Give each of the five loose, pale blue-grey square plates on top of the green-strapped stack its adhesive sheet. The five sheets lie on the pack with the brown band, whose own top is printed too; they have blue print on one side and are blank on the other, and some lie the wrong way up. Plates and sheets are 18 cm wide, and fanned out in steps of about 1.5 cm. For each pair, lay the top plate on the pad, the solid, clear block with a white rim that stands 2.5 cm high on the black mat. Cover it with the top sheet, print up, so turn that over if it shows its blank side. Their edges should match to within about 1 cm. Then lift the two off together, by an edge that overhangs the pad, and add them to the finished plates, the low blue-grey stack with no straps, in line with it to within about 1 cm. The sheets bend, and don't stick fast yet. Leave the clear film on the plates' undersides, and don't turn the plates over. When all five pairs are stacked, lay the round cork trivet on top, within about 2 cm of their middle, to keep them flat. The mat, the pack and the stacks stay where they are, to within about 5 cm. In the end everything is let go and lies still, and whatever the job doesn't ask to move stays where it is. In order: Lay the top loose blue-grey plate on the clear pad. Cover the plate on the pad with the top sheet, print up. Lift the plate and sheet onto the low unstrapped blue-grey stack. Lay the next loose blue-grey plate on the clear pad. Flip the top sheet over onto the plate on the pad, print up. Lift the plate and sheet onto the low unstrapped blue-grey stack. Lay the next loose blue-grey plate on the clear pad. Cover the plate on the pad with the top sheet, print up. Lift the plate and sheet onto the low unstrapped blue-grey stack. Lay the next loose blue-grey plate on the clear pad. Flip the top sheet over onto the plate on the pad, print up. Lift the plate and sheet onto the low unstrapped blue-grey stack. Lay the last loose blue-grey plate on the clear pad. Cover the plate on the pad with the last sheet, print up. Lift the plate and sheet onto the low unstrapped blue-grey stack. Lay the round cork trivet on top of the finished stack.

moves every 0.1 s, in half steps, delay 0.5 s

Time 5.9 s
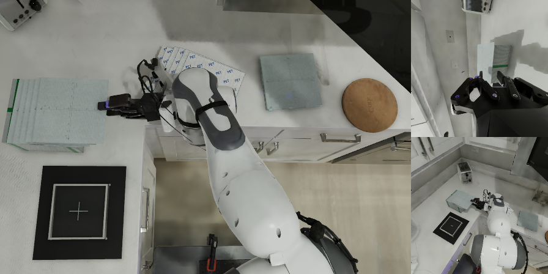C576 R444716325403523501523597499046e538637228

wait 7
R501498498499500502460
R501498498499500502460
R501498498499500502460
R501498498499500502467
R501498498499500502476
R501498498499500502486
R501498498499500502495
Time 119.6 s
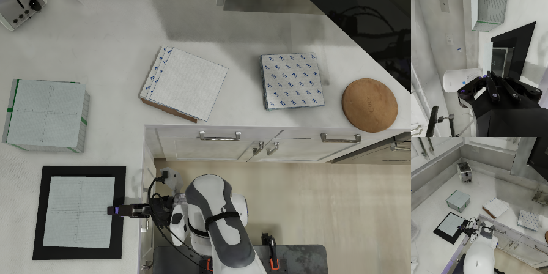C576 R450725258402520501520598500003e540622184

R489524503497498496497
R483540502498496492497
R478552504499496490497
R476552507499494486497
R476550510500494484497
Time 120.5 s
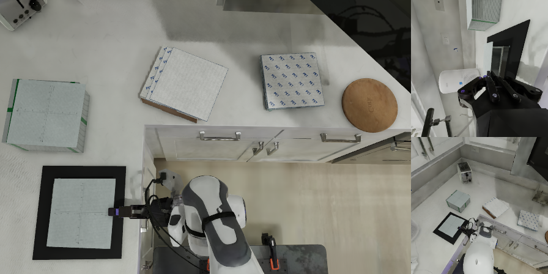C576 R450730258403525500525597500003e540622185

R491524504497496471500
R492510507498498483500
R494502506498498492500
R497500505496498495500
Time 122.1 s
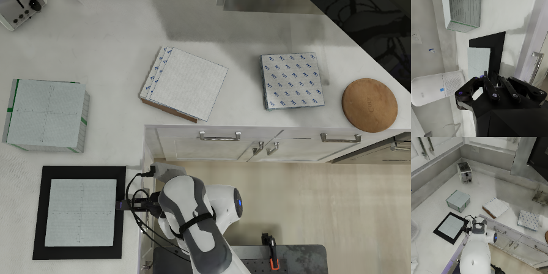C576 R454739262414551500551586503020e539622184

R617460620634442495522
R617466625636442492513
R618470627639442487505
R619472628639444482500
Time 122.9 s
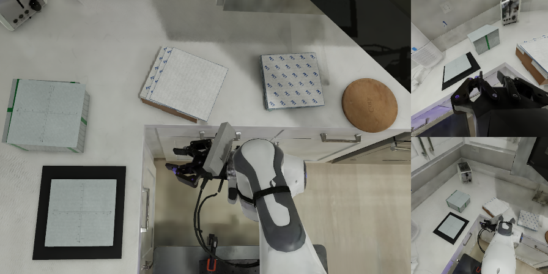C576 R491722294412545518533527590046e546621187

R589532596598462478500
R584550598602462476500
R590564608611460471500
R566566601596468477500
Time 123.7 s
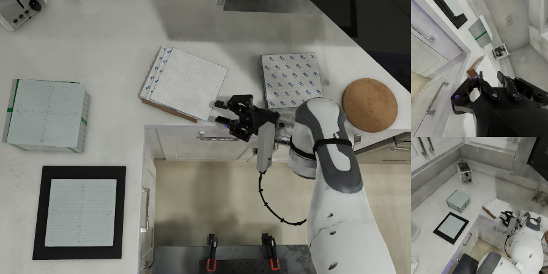C576 R521719326413537533485417554046e556627208

R464512533512494504500
R480510524507498504500
R495510518
R504514514
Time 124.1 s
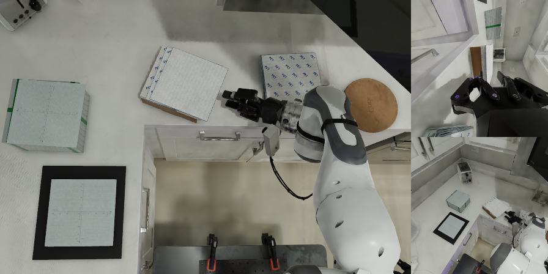C576 R527727338413533536472406519046e561633221

R508516511
R508516511
R509514509
R508510507
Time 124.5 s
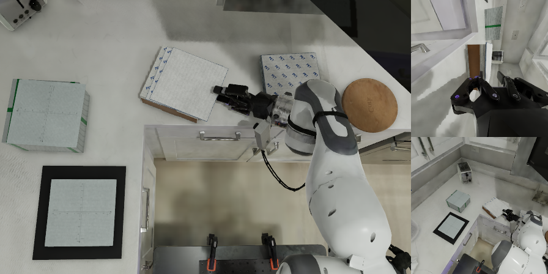C576 R521728341411530535473405513046e561635225

R507504504
R506500501
R504496500
R501496498
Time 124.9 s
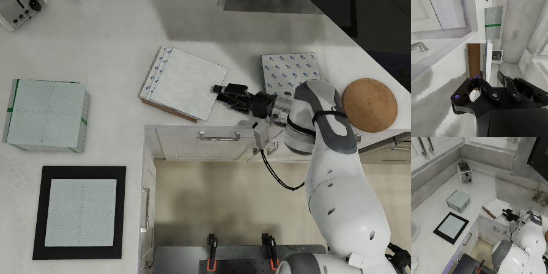C576 R520728342411529536473404512046e562636225

R499496497
R498498495
R498498495
R498498495500498500460
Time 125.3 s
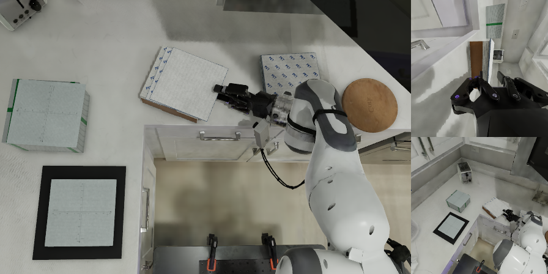C576 R521730343412529536473404512046e562637227

R498498495500498500460
R498498495500498500460
R498498495500498500467
R498498495500498500476
R498498495500498500485
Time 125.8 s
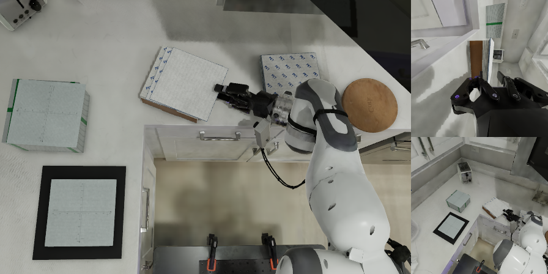C576 R522730344412529537473404511044e562637227

R498498495500498500495
R500498496
hold
hold
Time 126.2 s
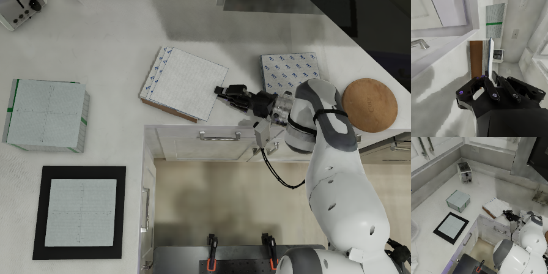C576 R522730343412529537473404511010e562637227

hold
hold
hold
hold
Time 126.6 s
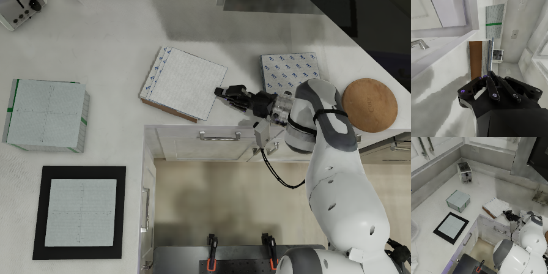C576 R521729343411529536474404511003e562637227

R500480500502500505497
R498462499504500514497
R496434498506502523497
R495412497503504531497
R478396481485504540497
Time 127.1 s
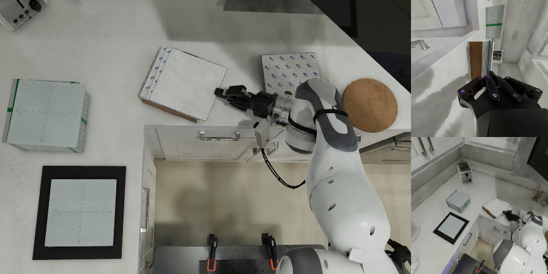C576 R521729343411529536473404511003e562637227

R463388464465504545497
R435392431428502545498
R413396405398498545498
R397414383376496540498
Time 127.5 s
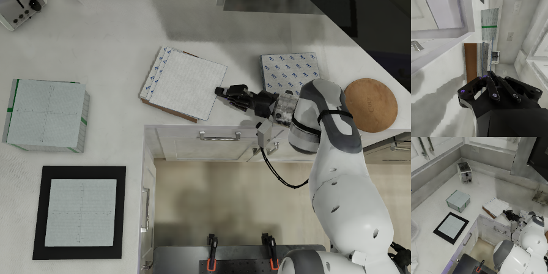C576 R521724342409523535479403509003e563636225

R421442407403498527498
R418458399395496525498
R444478427422498517498
R429484412401496519498
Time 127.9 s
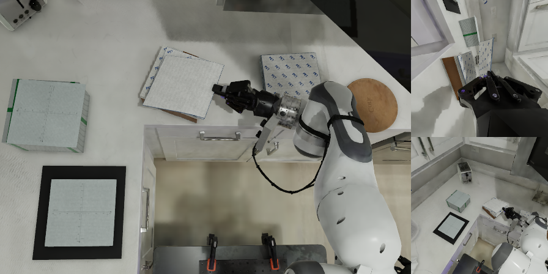C576 R516709336405509531499404527002e562633220

R416486398385494520498
R426488414401494515498
R415490400390494511498
R409490391376494510498
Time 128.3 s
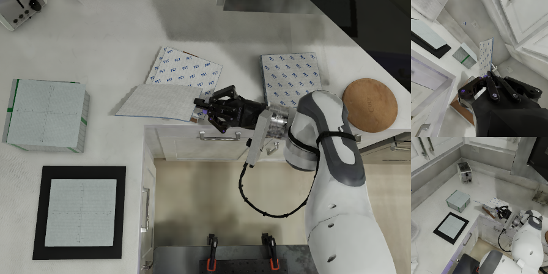C576 R505699324403508523510426566002e556627210

R428494411400496508498
R417502401391496505498
R410510390375498505498
R395526375355504503498
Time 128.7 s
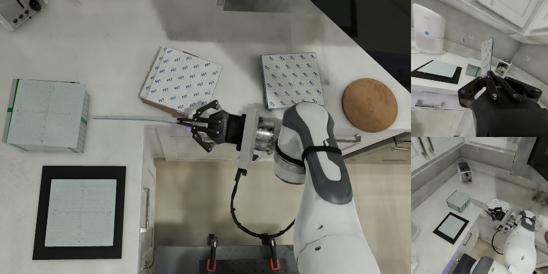C576 R493696309401508514511472595002e552624201

R383536367345508500498
R386556370351514499498
R395576379357518495498
R411600395381518493498
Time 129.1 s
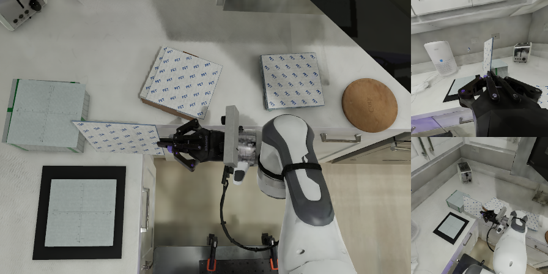C576 R482696295401509505507526596002e548622193

R423616411401518494498
R440612434430514494498
R449606452450512496498
R466574479470510497498
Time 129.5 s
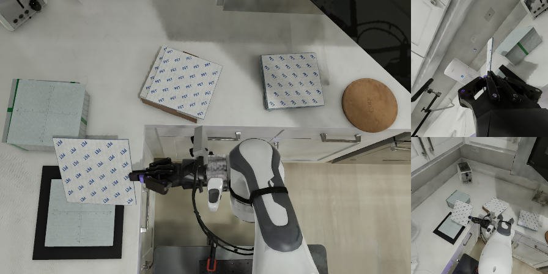C576 R467700278400508497505579561002e544621185

R476546498480508498498
R483524511488506498498
R487514516493506496498
R487508516496506495498
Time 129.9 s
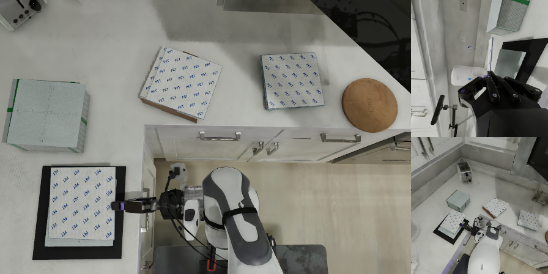C576 R454716260400509498509599511002e542621183

R487506516497506496498
R487506511
R487504507
R491502504
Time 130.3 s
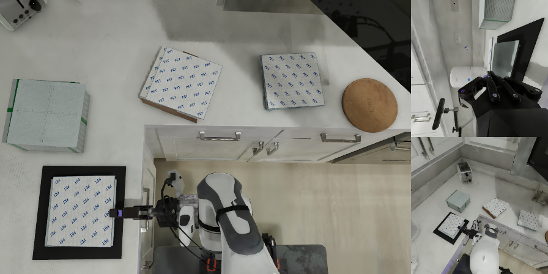C576 R452723257400509498509600502002e541622188

R496502503
hold
hold
hold
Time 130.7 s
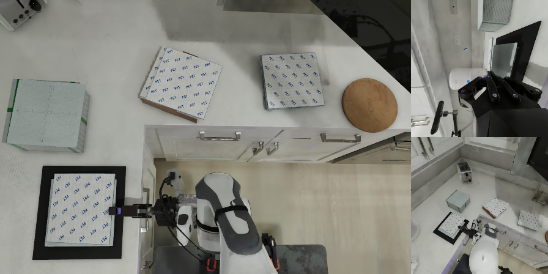C576 R451723258401510501510599501002e541622188

hold
hold
hold
R499506493499498497498
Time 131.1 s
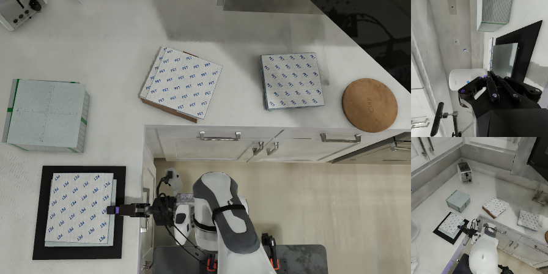C576 R450724259401511501511599500002e541622189

R498514487500498496498
R495532484500498484498
R494546481500498475498
R496548482500498457498
R497542485500498445498
R499528488501498435498
R503514490501496430498
R507504492503498436498
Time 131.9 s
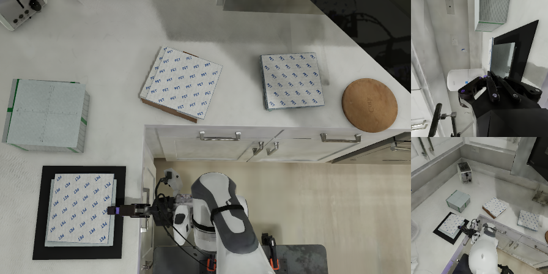C576 R450726258401515501515599500002e541622189

R508500493503498445498
R511502492502500462498
R513504493502500479498
R515508494501500489498
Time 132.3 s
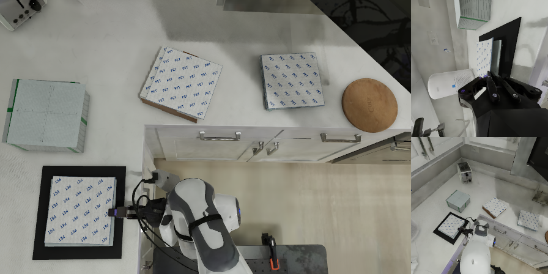C576 R449735257408540500540592498002e539622183

R515510494499498493498
R515510494499498493498
R515510494501498494498
R512508495500498496518
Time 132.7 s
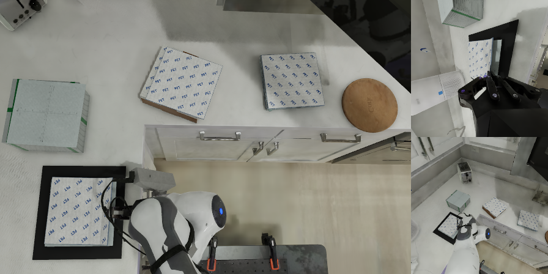C576 R448734257421561500561579499002e538622174

R512506495499498497518
R509504496501500498516
R505500498500500500507
R502496501
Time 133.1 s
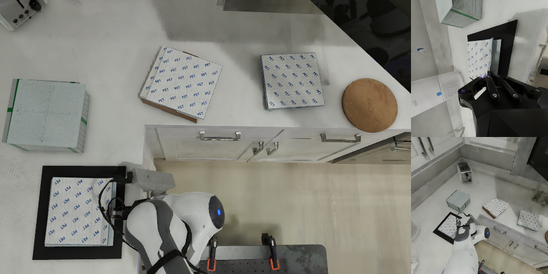C576 R448735257422563500563578499002e538622173

R500496500
R499496502
hold
hold
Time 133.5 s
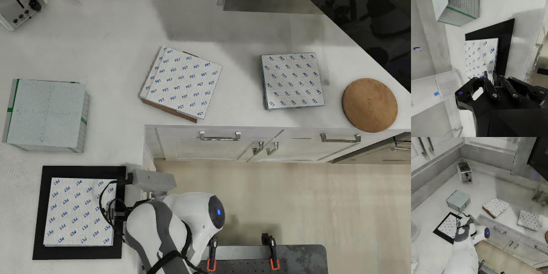C576 R449736256424565499565576499020e538622172

hold
hold
R507498499
R516498500
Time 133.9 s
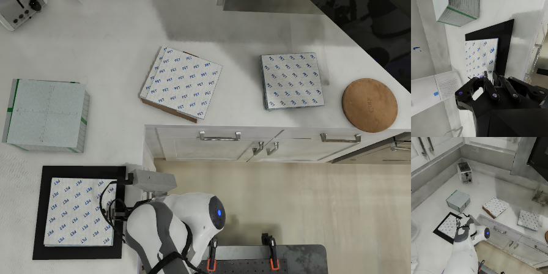C576 R450736256424565500565576500020e538622172

R528500499
R536500497500500504500
R538504498501498512510
R535506498502496517510
R521514502504496527507
R510518507503498536500
R497522510502498538500
R492526514502498535500
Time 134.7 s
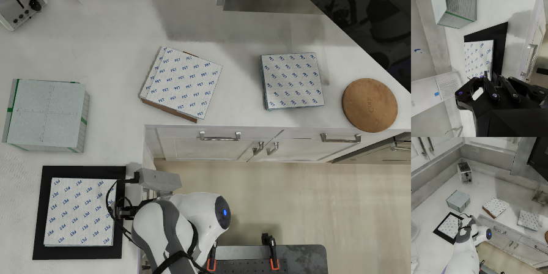C576 R453736257423564501564577498022e538622171

R490522515502498526500
R489516512502498517500
R487508511503500511500
R485500510505500507500
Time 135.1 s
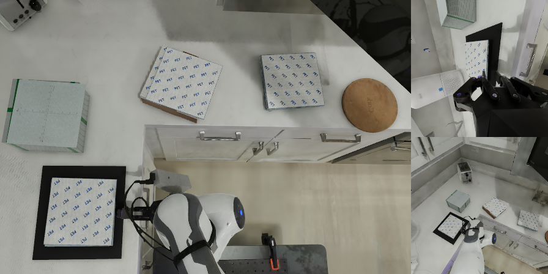C576 R457737256417555500555583498030e539622173

R485496510503500506500
R486496509504498505500
R490500506
R493502505
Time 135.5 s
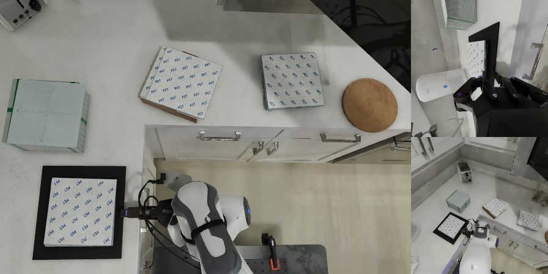C576 R458740257412547500547588498030e540622181

R495504502
R497504501
hold
hold
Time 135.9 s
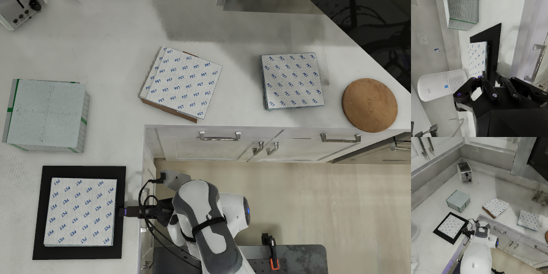C576 R457740258411545500545589499030e540622183

hold
hold
hold
hold
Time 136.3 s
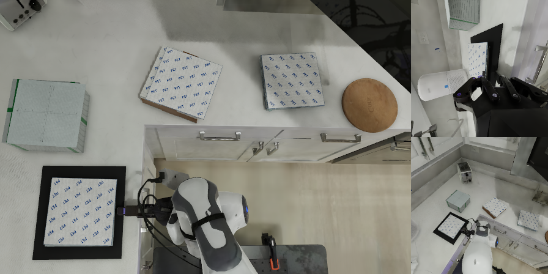C576 R456740258410544500544590500030e540622185

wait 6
R489498499
R476500498
R462500500
R449504502
R451508503
R454512505
R469514506
R480514507
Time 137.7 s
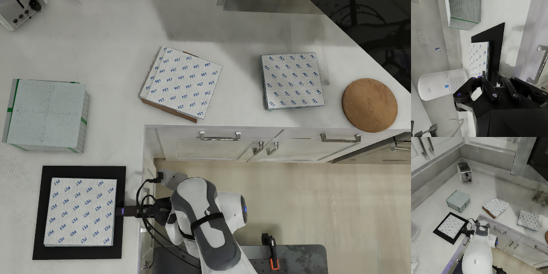C576 R455740258410543500543590500030e540622185

R489514508
R492514507
R494514506
R494512506
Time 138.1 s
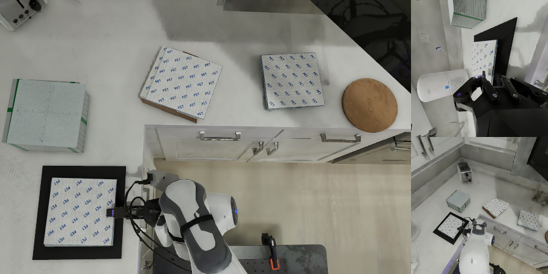C576 R449738257410543500543590501030e539622186

R493510505498502499470
R495506504498502499470
R498504504500500500474
R501502503500500500483
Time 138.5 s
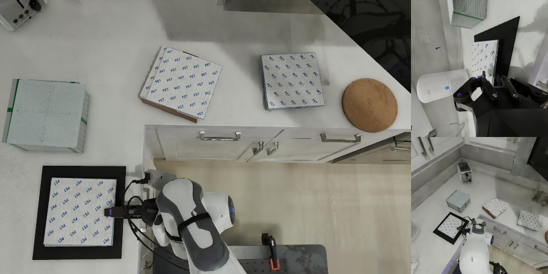C576 R447739257410543500543590500030e539622187

R504500502500500500488
R504502500500500500489
R504502500500500500489
R506502501
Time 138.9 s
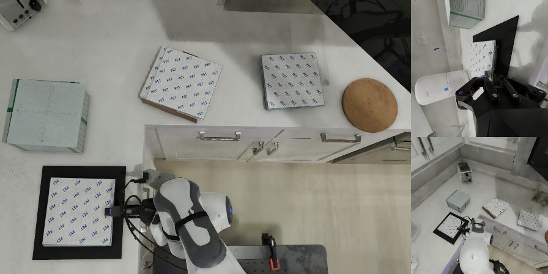C576 R446740258410544500544590499014e538622188

R504502500
R504502500
R504502500
R504482500501500512490
R503464499501500523490
R503434499501500537490
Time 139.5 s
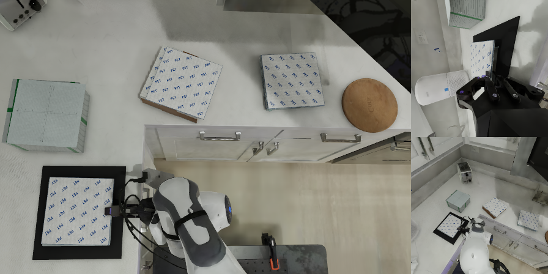C576 R446740258410544500544590499011e538622189

R504410497500500546490
R511392501501500544491
R520380502501500539493
R545374513502500530494
R566368520504500522495
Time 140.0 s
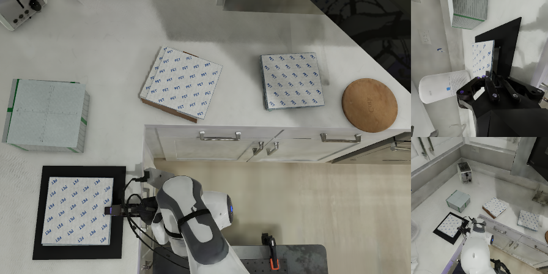C576 R446739258409541500541591499010e538622189

R600376534501498512495
R624386544499498506495
R643410555497500501495
R651430566496504498495
